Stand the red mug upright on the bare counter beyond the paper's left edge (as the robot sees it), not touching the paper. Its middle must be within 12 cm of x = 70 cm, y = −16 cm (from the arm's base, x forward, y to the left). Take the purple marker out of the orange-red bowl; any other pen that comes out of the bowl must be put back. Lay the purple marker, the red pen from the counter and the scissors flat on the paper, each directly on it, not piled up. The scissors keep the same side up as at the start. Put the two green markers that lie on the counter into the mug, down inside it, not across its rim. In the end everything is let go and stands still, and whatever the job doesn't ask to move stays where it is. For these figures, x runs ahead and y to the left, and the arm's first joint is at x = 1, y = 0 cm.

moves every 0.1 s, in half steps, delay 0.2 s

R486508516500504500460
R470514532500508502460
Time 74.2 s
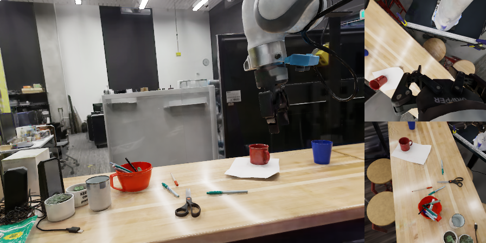C507 R564530397515599497438507422084e631446309

R440528564502514504460
R416538590502522504460
R396546612500526504465
R384552626498530502473
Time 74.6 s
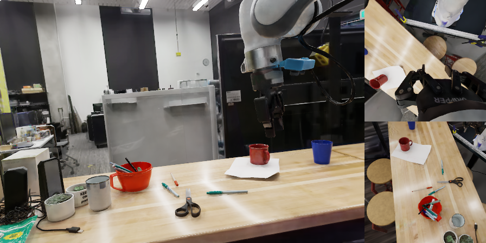C507 R558533402513599499435508424055e626442315

R378556636498532502482
R374558640498532502490
R372558642498532504500
R370558642498532504500
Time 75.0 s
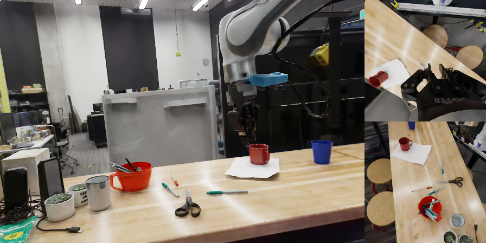C507 R543541418510600499425507434028e610434332

R370558644500534504500
R370558644500534504500
R370558642500532506500
R370558642502532506500
